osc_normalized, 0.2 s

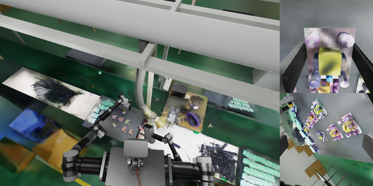R 358 -2 172, 46 69 -56, -65 -17 -74, 73. L 581 180 107, 0 -1 -100, -32 -95 1, 41. Camera -94 -28 1434, 57 3 -82, 5 -100 0

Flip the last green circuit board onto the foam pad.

[0.000, 0.000, 0.000, 0.000, 0.000, 0.000, -0.76, -0.004, -0.004, -0.085, 0.000, 0.000, 0.000, 0.26]
